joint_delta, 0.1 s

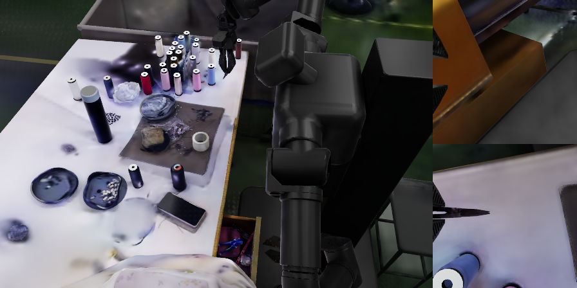R joints -24 -112 56 -107 -26 7 59, 270 -545 304, -9 8 -99, 97 -21 -10, 14. L joints 8 67 -111 -118 -84 68 3, 17 186 117, 63 -40 -67, -36 61 -71, 30. Camera 114 755 1325, 10 -64 -76, -99 -16 0

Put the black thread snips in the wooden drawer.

R495486494456474534506486 L500500500500500500500501
